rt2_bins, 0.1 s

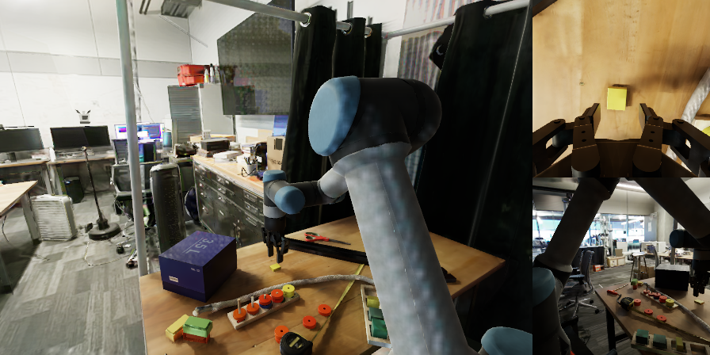R 627 -161 60, 0 1 -100, -99 16 0, 44. Camera 54 429 552, 70 -67 -25, -70 -71 -2

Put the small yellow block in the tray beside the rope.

0 128 128 121 128 128 126 122
